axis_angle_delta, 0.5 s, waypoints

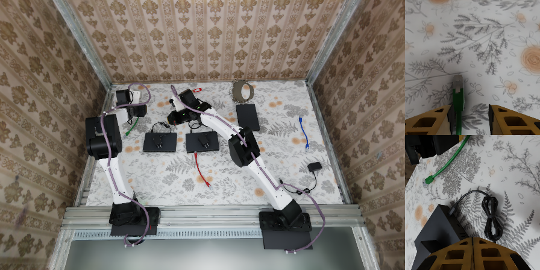R 440 202 70, 11 78 -62, 61 -54 -58, 0. L 530 372 47, 68 -5 -73, -5 -100 2, 31. Camera -161 -9 975, 50 5 -86, 4 -100 -3

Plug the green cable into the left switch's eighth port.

right position: -0.9 0.8 -0.5; rotation: 0.30 0.70 0.65 1.5
left position: 0.8 1.0 -0.9; rotation: 0.31 -0.55 0.78 3.4; gripper: 3.0
